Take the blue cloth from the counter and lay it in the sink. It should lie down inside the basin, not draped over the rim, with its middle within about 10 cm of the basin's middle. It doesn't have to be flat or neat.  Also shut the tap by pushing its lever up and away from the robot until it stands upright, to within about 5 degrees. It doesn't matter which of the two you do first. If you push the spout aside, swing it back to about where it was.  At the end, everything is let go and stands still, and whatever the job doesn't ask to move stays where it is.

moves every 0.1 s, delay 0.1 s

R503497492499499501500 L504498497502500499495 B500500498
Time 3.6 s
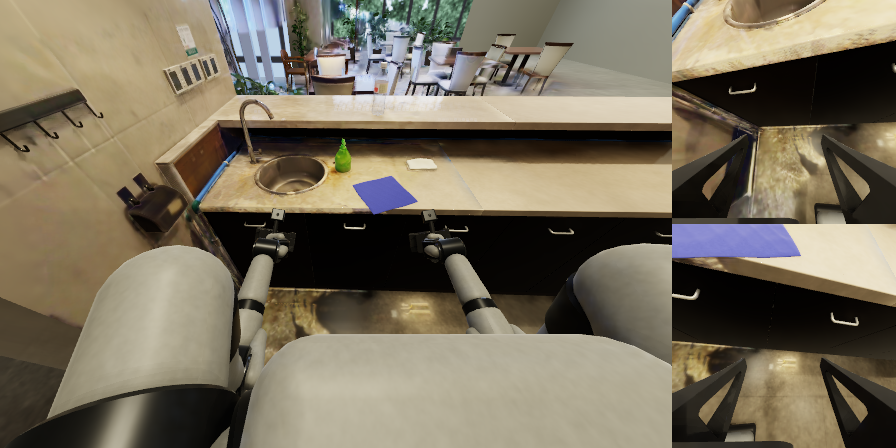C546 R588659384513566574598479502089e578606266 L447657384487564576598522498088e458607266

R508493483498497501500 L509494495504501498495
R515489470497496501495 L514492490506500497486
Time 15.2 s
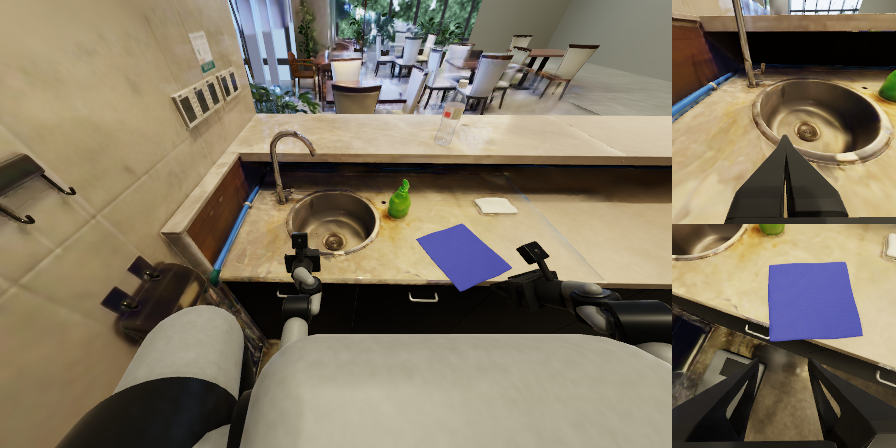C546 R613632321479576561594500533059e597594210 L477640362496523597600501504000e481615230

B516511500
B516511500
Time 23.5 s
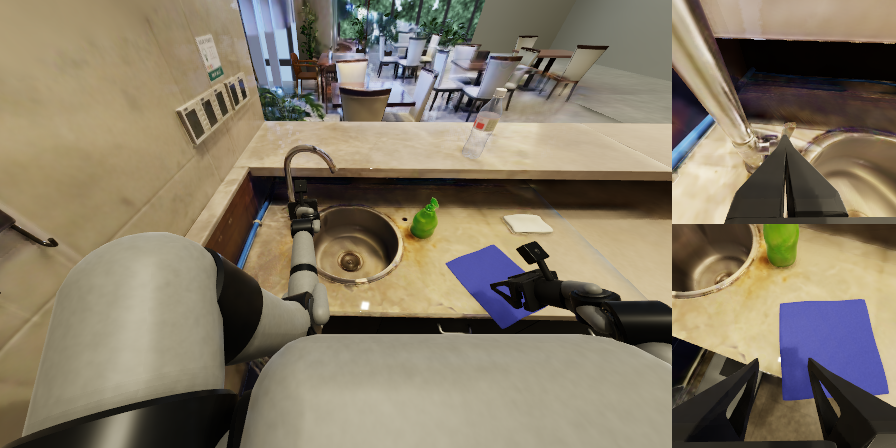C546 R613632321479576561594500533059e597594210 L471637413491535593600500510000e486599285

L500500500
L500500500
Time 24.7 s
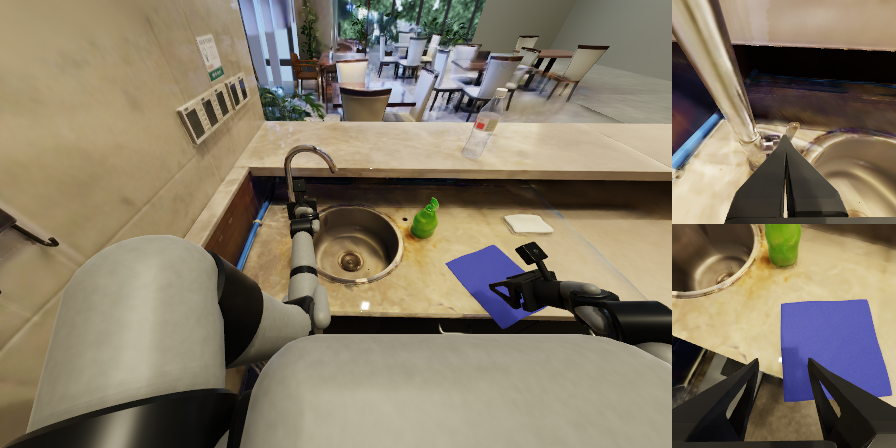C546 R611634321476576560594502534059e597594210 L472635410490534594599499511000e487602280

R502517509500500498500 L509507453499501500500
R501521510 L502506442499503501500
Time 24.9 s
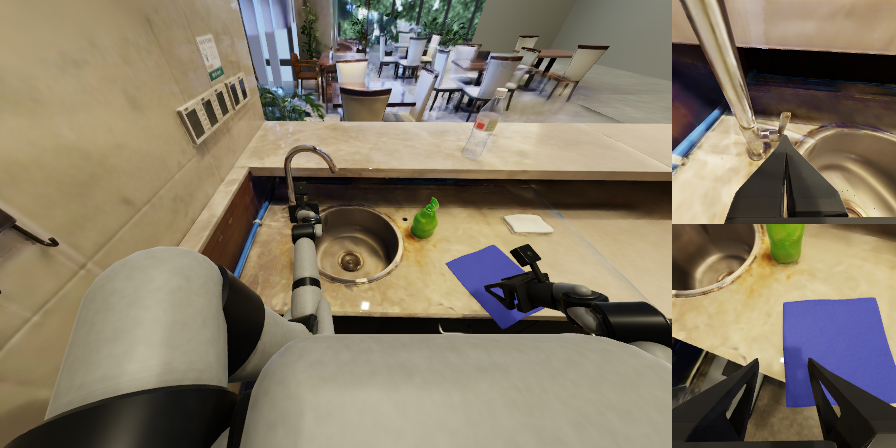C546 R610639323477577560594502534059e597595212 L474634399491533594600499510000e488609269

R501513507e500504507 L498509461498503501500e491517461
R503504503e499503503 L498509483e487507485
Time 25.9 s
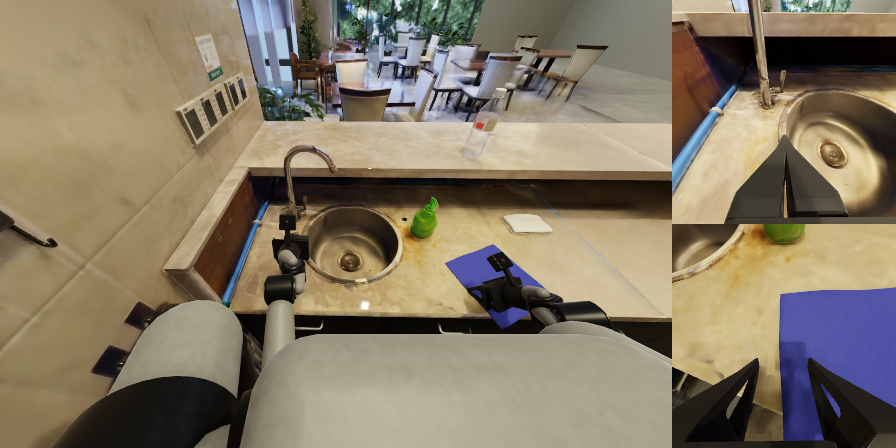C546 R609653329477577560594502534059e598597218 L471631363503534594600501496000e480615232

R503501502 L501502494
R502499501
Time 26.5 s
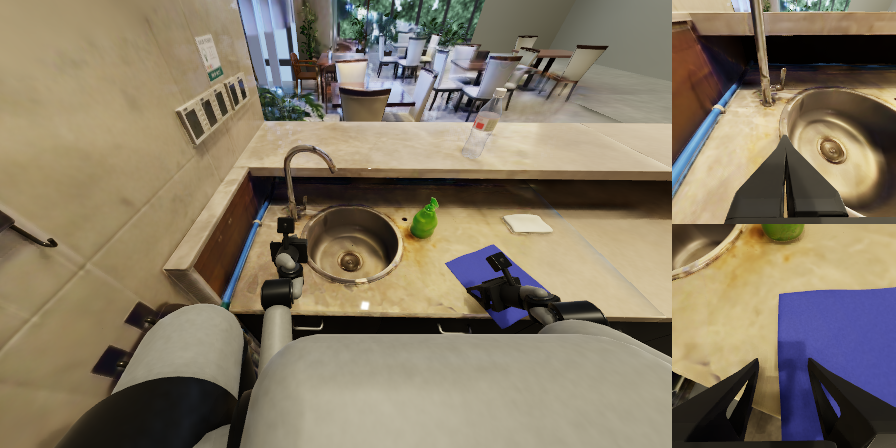C546 R609654329477577560594501534059e598597218 L471632363503534594600501496000e480615232

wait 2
R501502501
R502505502500499500500
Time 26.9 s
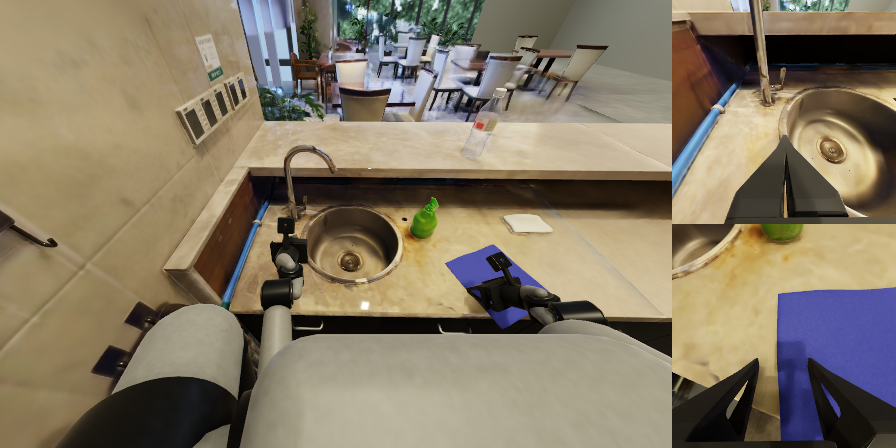C546 R610654330478576560594500534059e599597218 L471632363504534594600500496000e480615231

R503508502
R503508501
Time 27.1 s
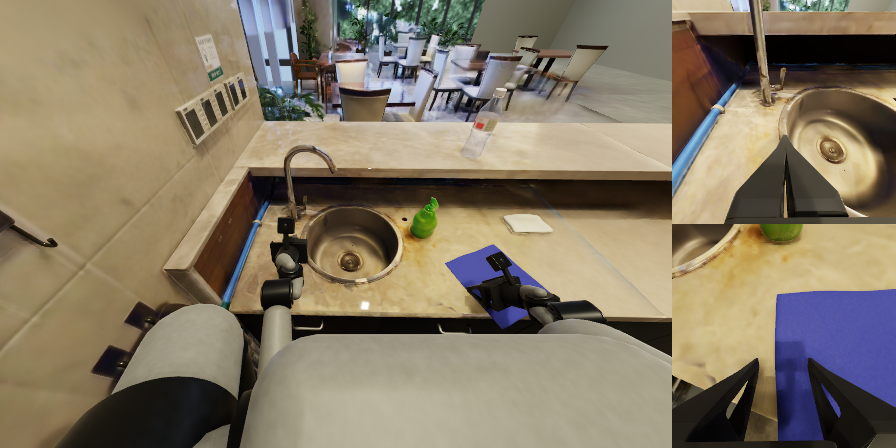C546 R611655330478577560594500534059e599597219 L471632363504534594600500496000e480615231

R500507501
R500507500
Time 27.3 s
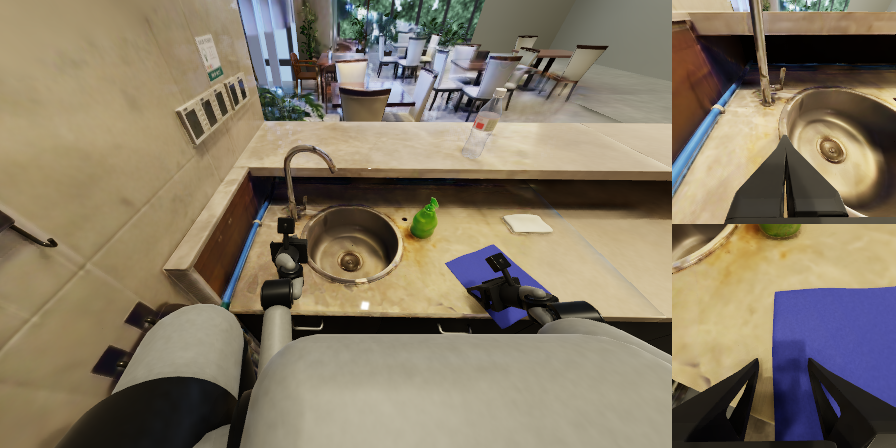C546 R611656330477577560594501535059e599598219 L471632363504534594600500496000e480615231

R499507499
R501507499
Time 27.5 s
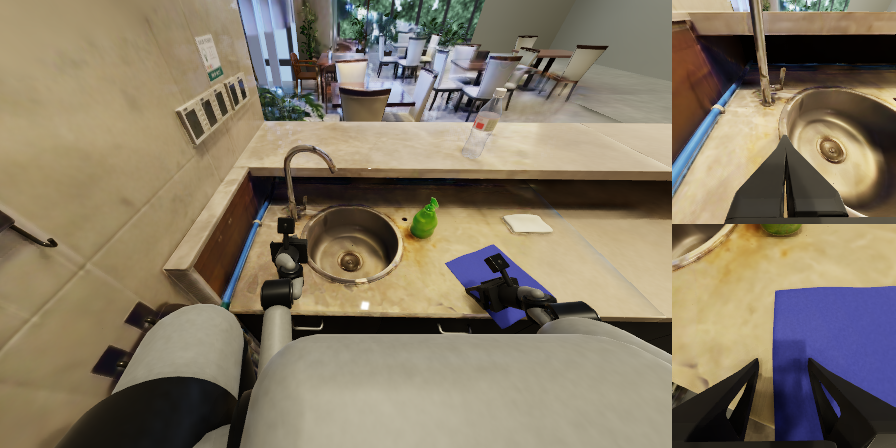C546 R611657330477577560594500535059e599598219 L471632363504534594600500496000e480615231

R500507500
R500507500
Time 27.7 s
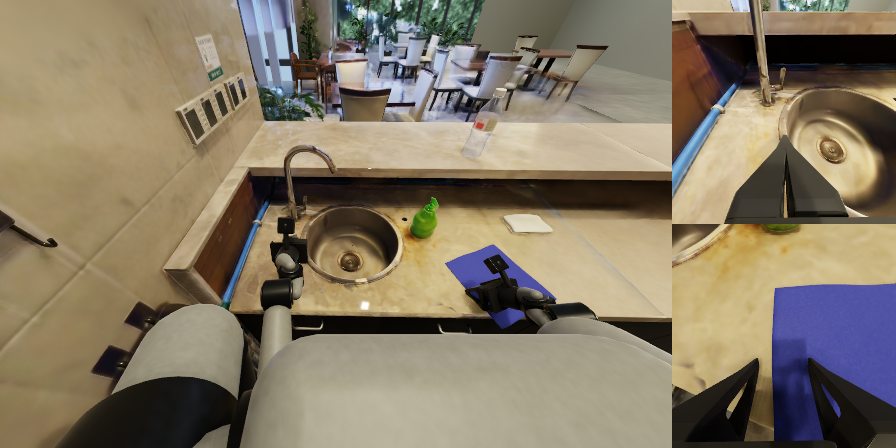C546 R611658330477577560594500535059e599598220 L471632363504534594600500496000e480615231

R500507499e494505501
R500500500
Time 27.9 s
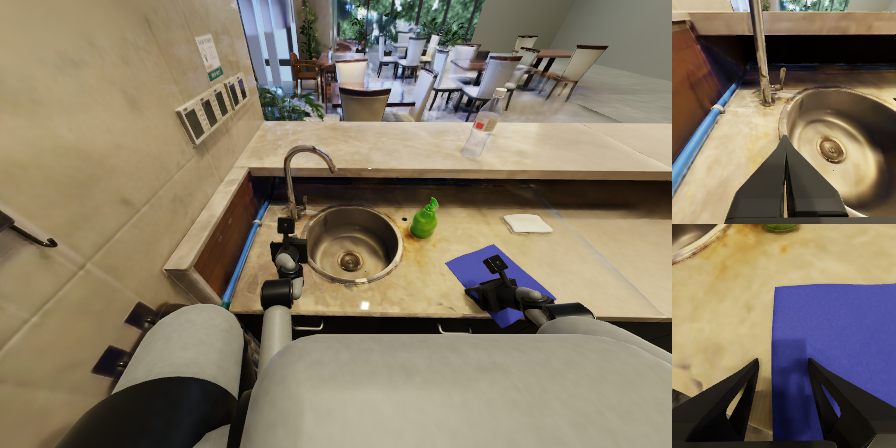C546 R611659331478577561594499535058e599598220 L471632363504534594600500496000e480615231

R500500500500500500500
R498501500
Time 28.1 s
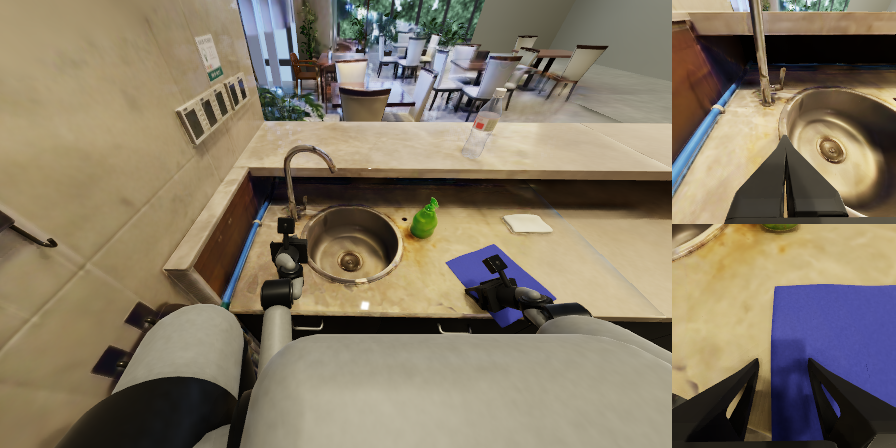C546 R611658331479577561594498535058e598598220 L471632363504534594600500496000e480615231

R499502499
R499502499
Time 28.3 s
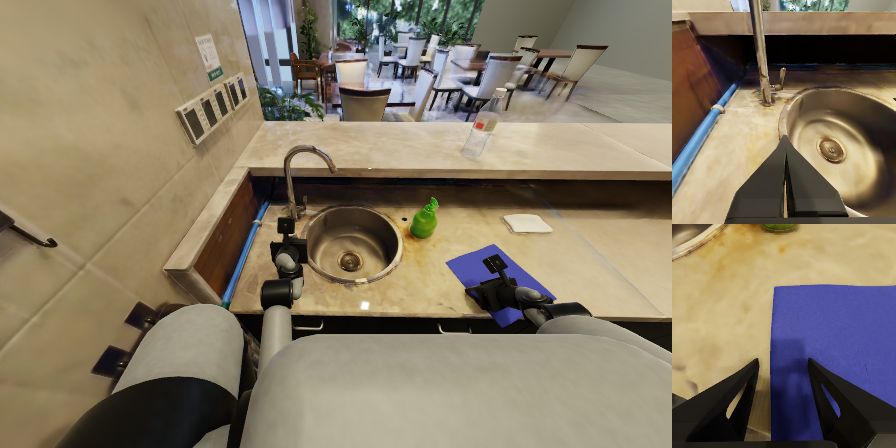C546 R611658331479577561594498535058e598599220 L471632363504534594600500496000e480615231

R499503499
R499503499500500501460
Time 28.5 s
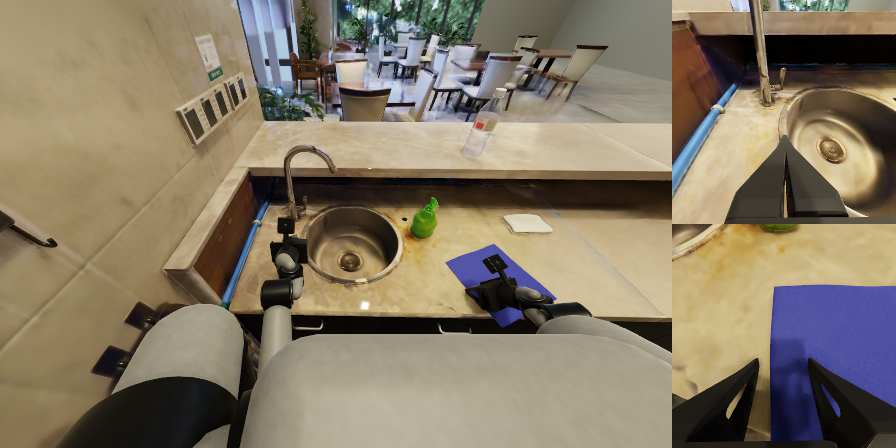C546 R611658331479577561594498535058e598599220 L471632363504534594600500496000e480615231

R499503499500500501460
R497503498499500501460
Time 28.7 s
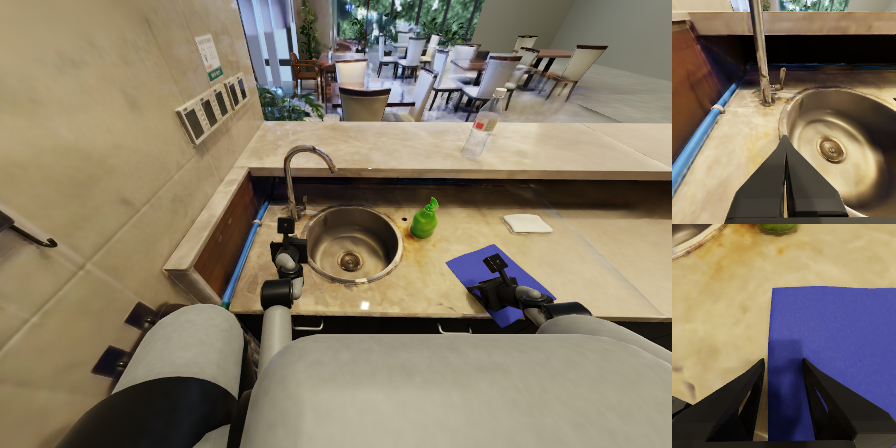C546 R612658332479576561593497535024e598599220 L471632363504534594600500496000e480615231

R498502498499500501477
R499502498499500501493
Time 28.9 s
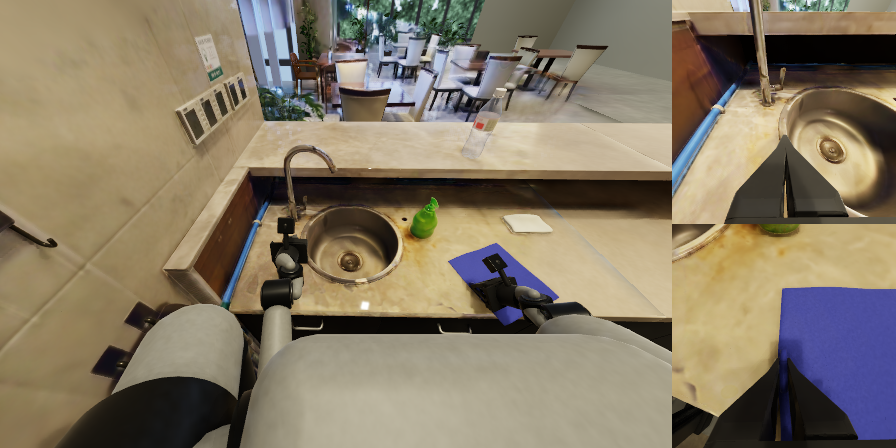C546 R611658332479576561593497536008e598599220 L471632363504534594600500496000e480615231

R499501499500500501493
R499501499500500501493
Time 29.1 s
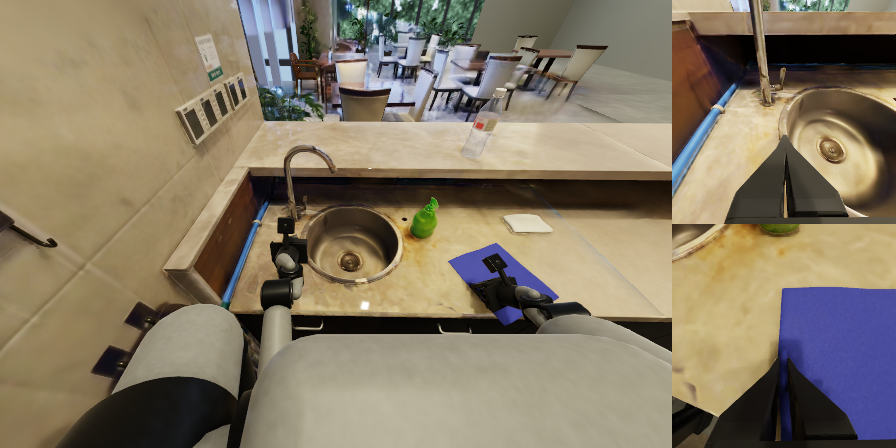C546 R611658332479576561593498536008e598599220 L471632363504534594600500496000e480615231

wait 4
R500490500500499500493
R500479500499497500493
R499462500500495500493
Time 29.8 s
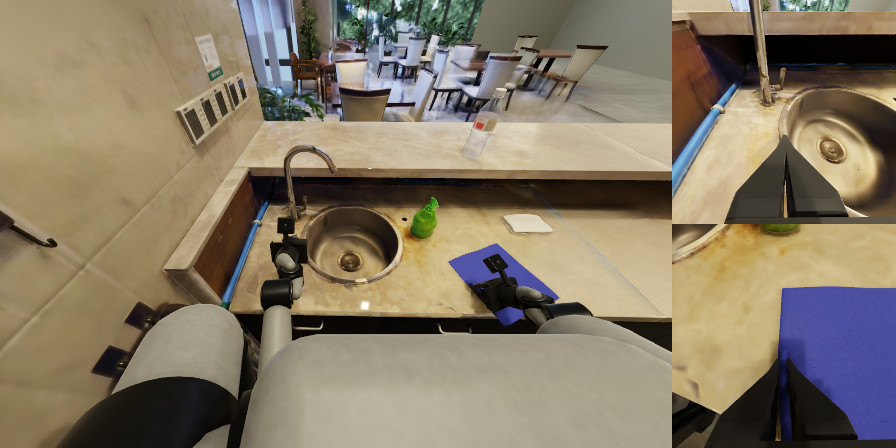C546 R612654331477576560593499537008e599598219 L471632363504534594600500496000e480615231

R498452502500494500493
R497443502500492499493
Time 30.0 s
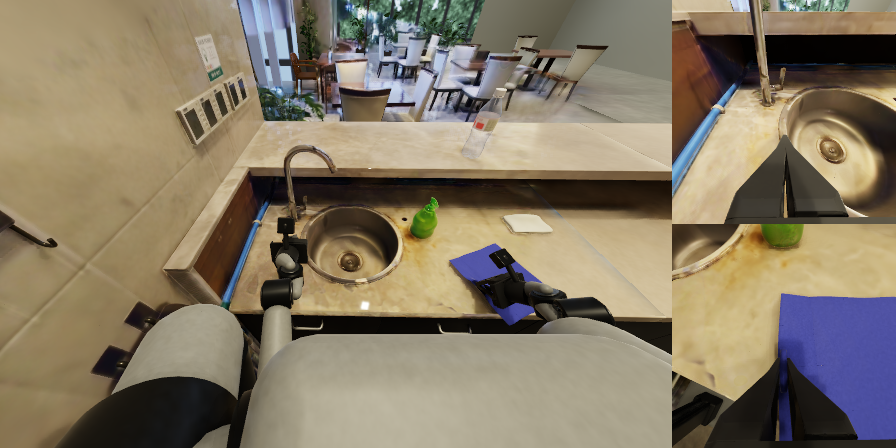C546 R612646331475576560592499539008e600596219 L471632363504534594600500496000e480615231

R495440501500491500493
R497437501500491500493
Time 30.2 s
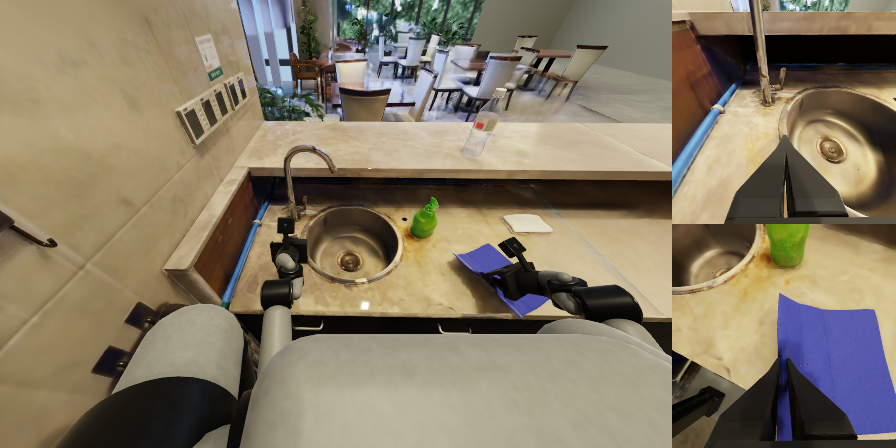C546 R612631331471576557589500546008e604593219 L471632363504534594600500496000e480615231

R496438501500492500493
R494438504500491499493
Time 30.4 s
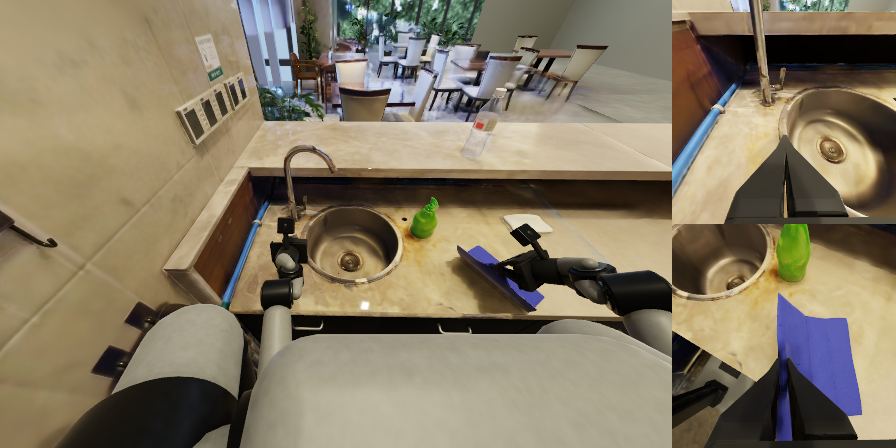C546 R612622330468577556587501549008e606591220 L471632363504534594600500496000e480615231

R490437508501489499493
R478447520501487500493
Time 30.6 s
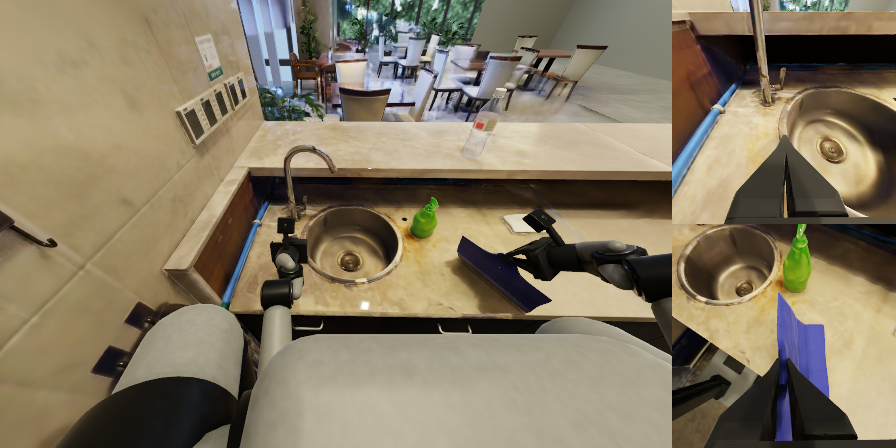C546 R611610331464577553584501555008e609588223 L471632363504534594600500496000e480615231

R467457530500486499493
R455476536500486499493
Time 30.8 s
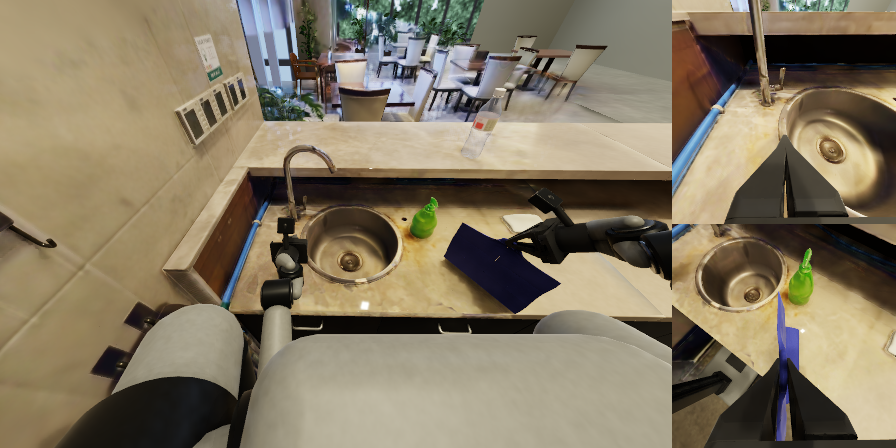C546 R602601339457576548577502564008e615583233 L471632363504534594600500496000e480615231

R452487538501488498493
R448496536502491499493
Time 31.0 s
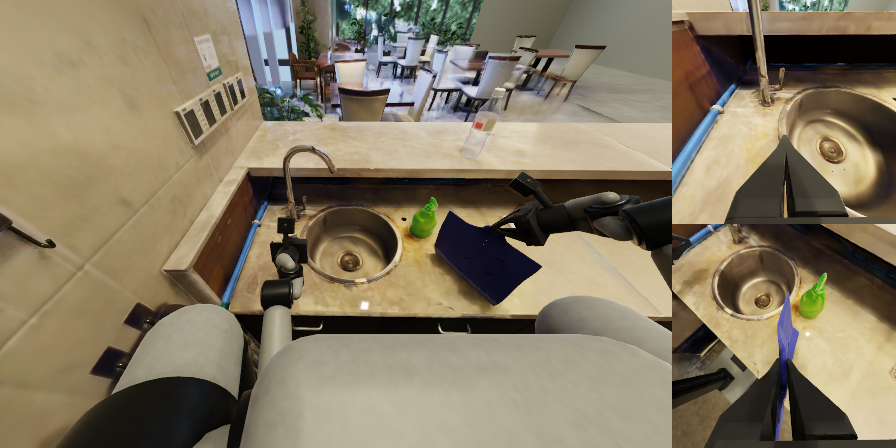C546 R594601344454577545572503569008e617580239 L471632363504534594600500496000e480615231

R447497533502494498493
R447494533503495498493e506479545
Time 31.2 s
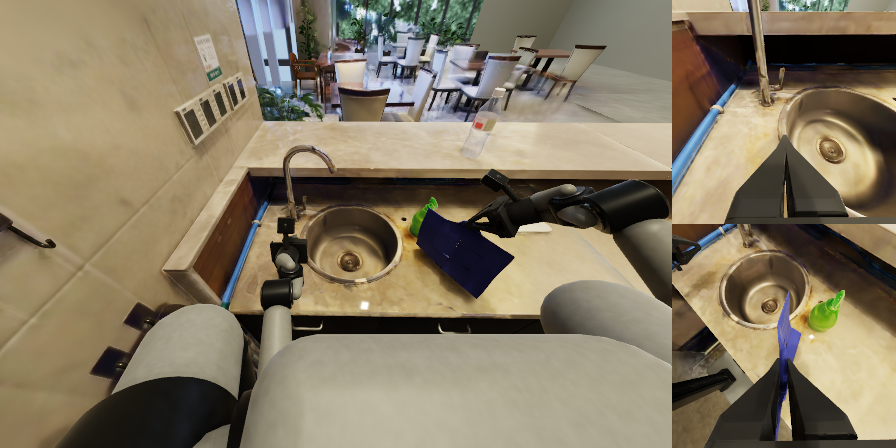C546 R579603351451577541568504573008e619577250 L471632362504534594600500496000e480615231

R446493532503496498493e502480546
R448494532503497498493
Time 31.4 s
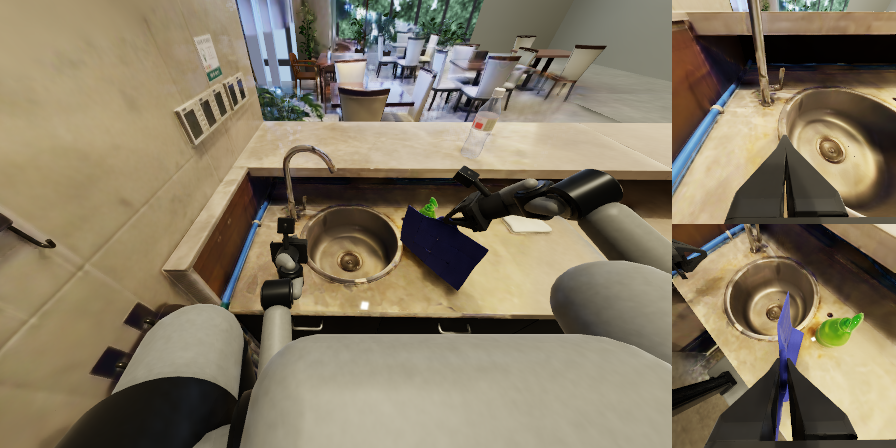C546 R570604354450577539566504575008e619574256 L471632362504534594600500496000e480615231

R449494532504498498493
R448497533504499499493
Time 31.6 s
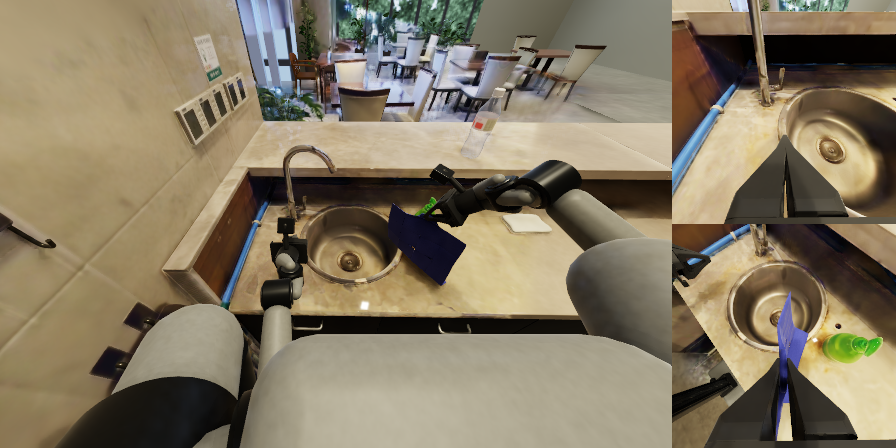C546 R560606359450578538564504577008e616574265 L471632362504534594600500496000e480615231

R446500532504500499493
R447510530503501499493
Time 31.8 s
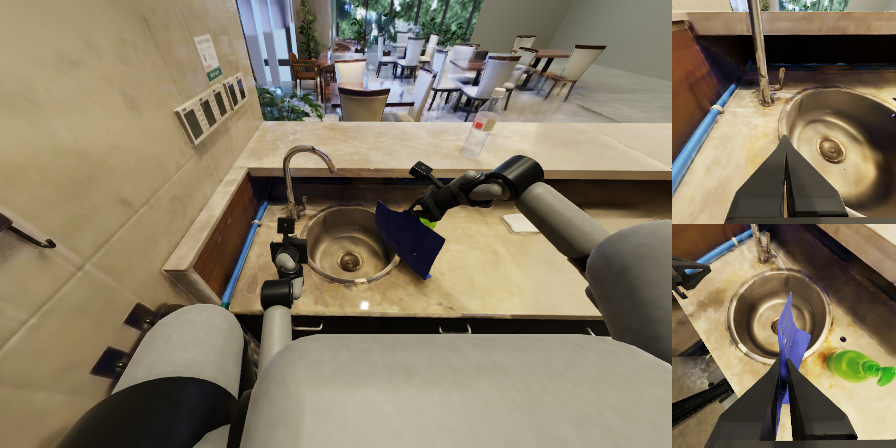C546 R549608365450578538564503577008e610576273 L471632362504534594600500496000e480615231

R448516528503501500493
R455528524502503500493
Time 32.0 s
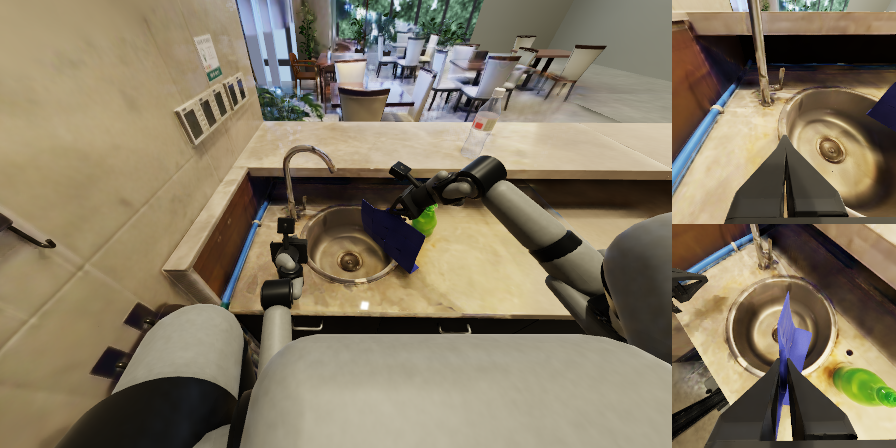C546 R537614371451578539565502576008e601580281 L471632362504534594600500496000e480615231

R459536521502504499493
R464543518501506499493
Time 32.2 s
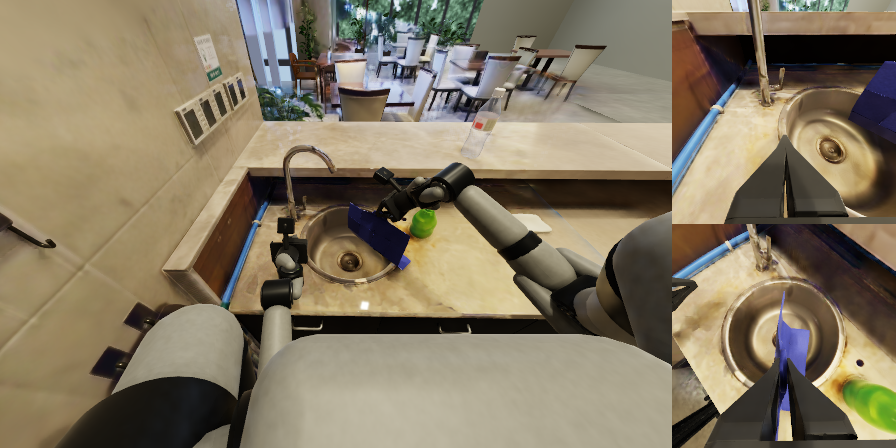C546 R531620374452578540567502575008e595583283 L471632362504534594600500496000e480615231

R468547516501507500493
R473548512501507500493
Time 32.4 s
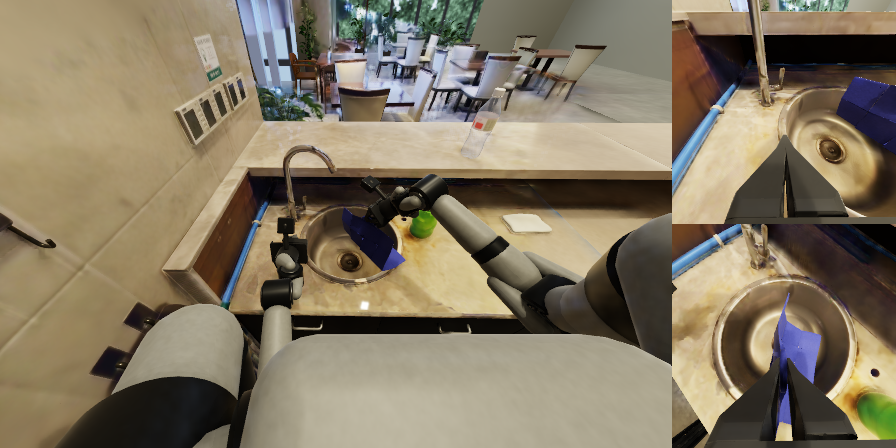C546 R525629377455578543570501571008e588588285 L471632362504534594600500496000e480615231

R477549508500506499493
R482547506500506499493
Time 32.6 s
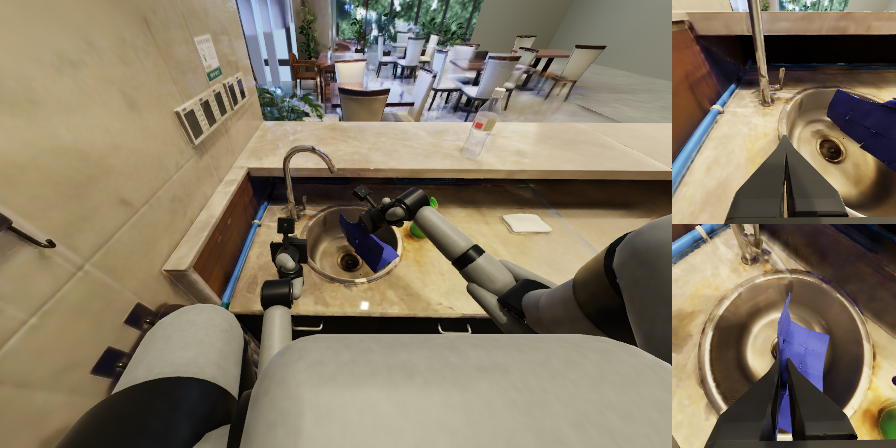C546 R520643379458579544574501567008e580592285 L471632362504534594600500496000e480615231

R485547507500507499493
R489543506500507499493
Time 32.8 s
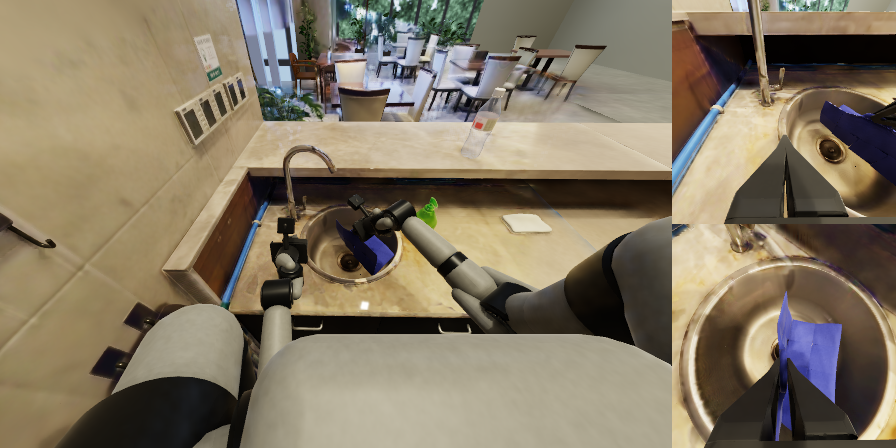C546 R517653380460580546577501564008e574595285 L471632362504534594600500496000e480615231

R493540504499506499493
R499532505501506499493
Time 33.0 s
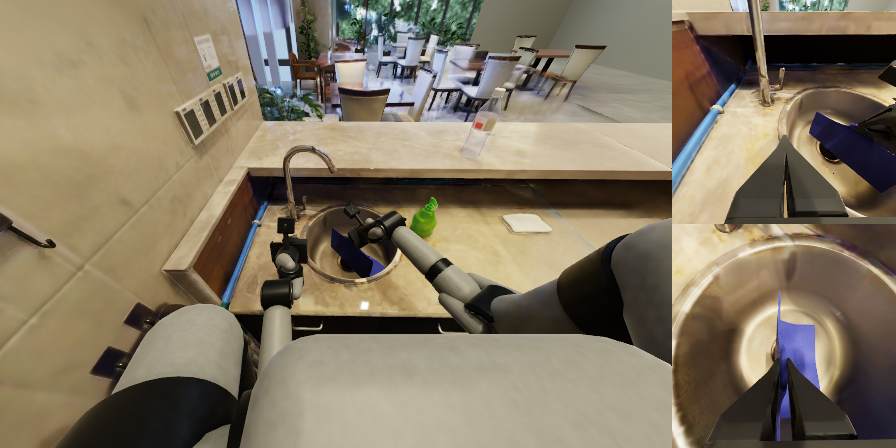C546 R516662379462581546579502561008e569596285 L471632362504534594600500496000e480615231

R504529506501506499493
R507527507501505500493
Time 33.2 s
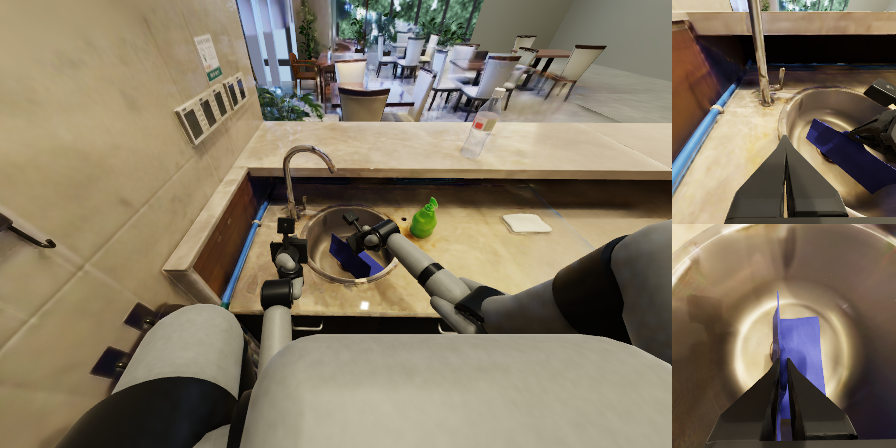C546 R517666380464580547581502559008e567596286 L471632362504534594600500496000e480615231

R508527506501504500493
R508522505501503499493
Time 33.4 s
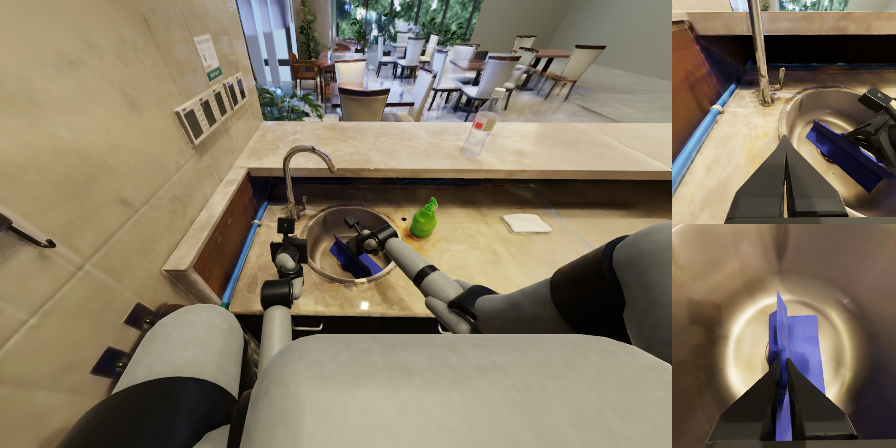C546 R519672382465580549582501557008e565596286 L471632362504534594600500496000e480615231

R506518503501503499493
R503508503
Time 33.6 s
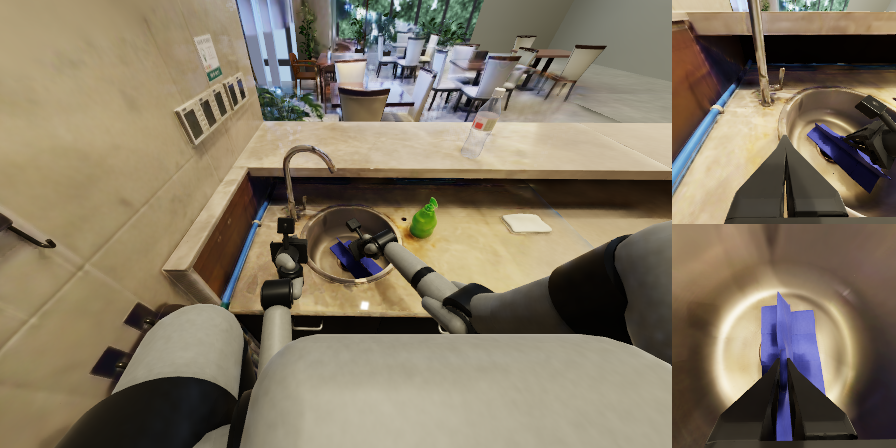C546 R519676382466580549583501555008e563596287 L471632362504534594600500496000e480615231

R503501503
R502498503
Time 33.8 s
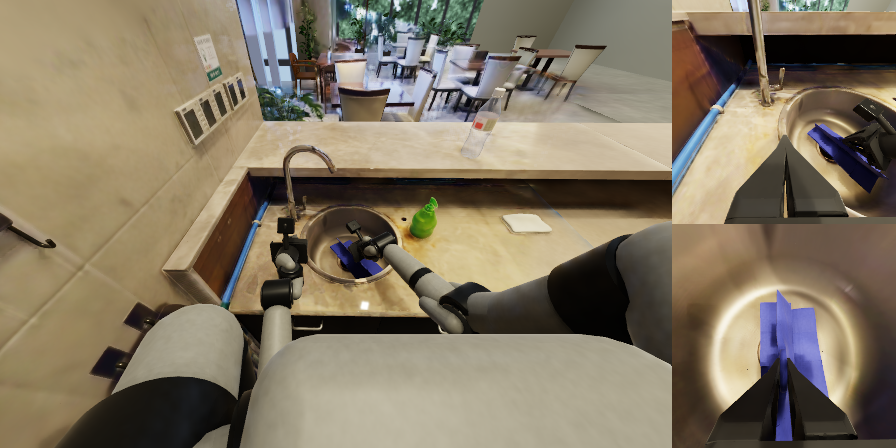C546 R519677382466580549583501555008e562596287 L471632362504534594600500496000e480615231

R503498503
R502499502
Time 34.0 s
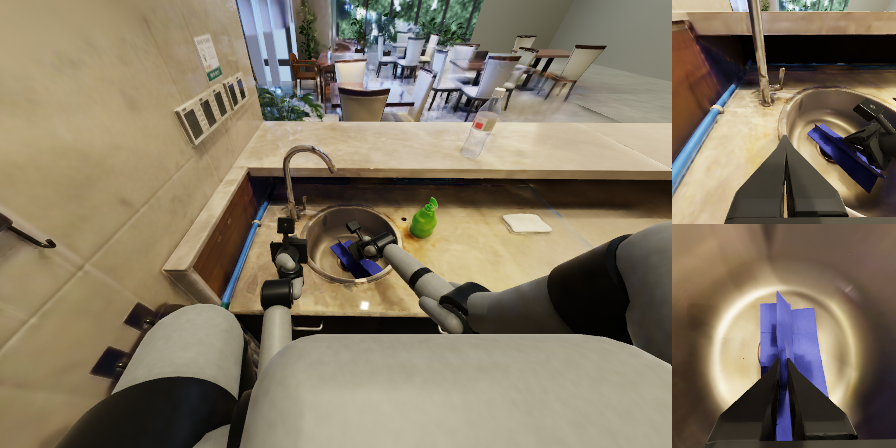C546 R520677382467580549584501555008e562596287 L471632362504534594600500496000e480615231

R502499502
R502499501
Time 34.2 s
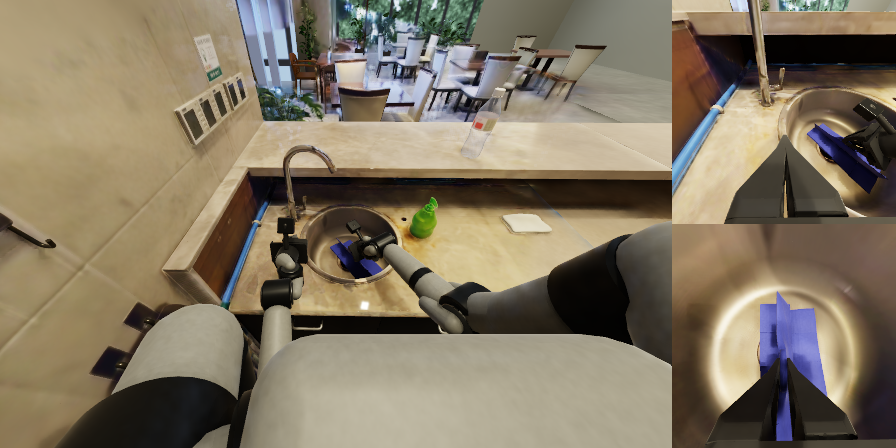C546 R520677382467580550584501555008e562596287 L471632362504534594600500496000e480615231

hold
hold
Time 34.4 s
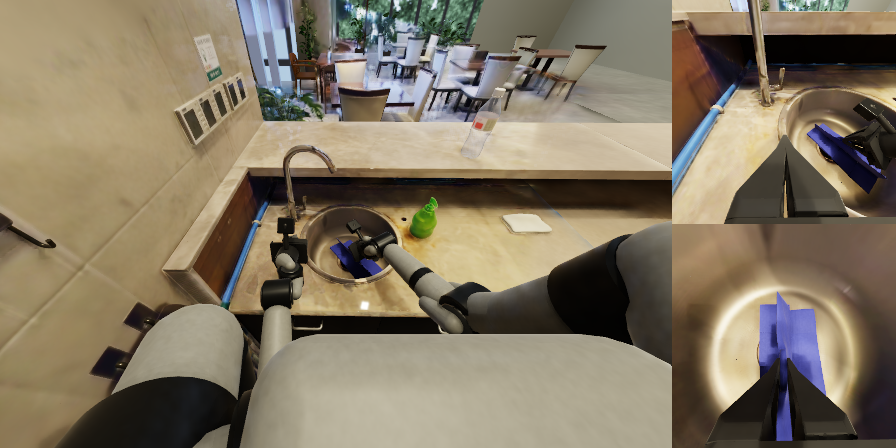C546 R520677382467580550584501555008e562596287 L471632362504534594600500496000e480615231

hold
hold
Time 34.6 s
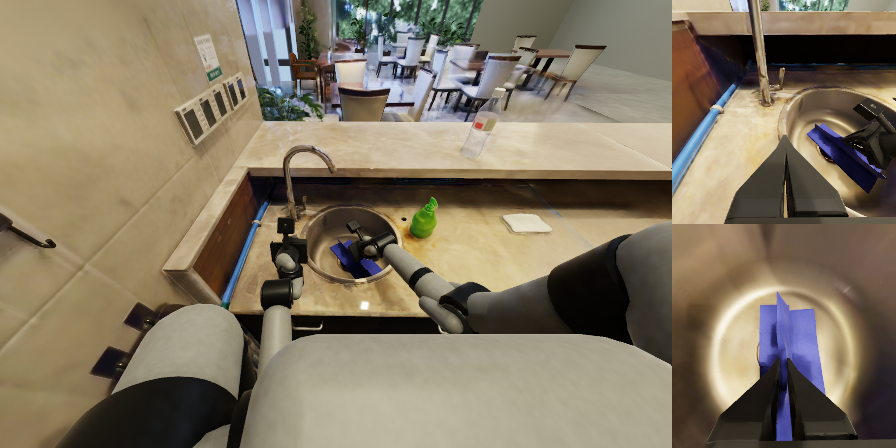C546 R520677382467580550584501555008e562596287 L471632362504534594600500496000e480615231

hold
hold
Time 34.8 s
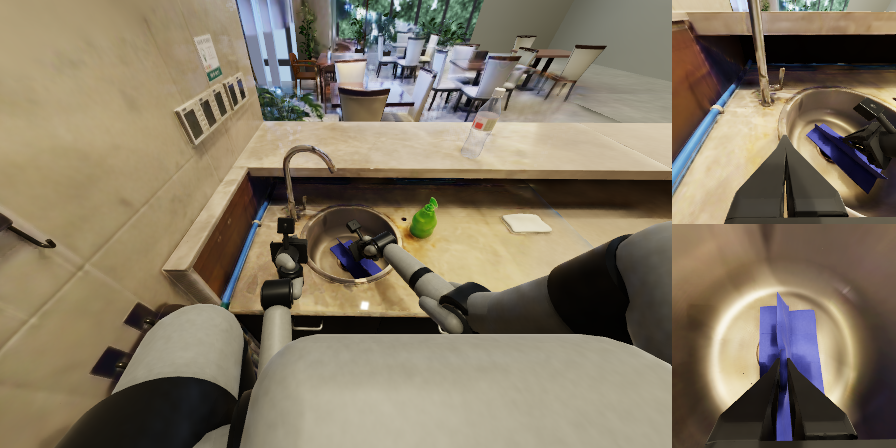C546 R520676382467580550584501555008e562596287 L471632362504534594600500496000e480615231

hold
hold
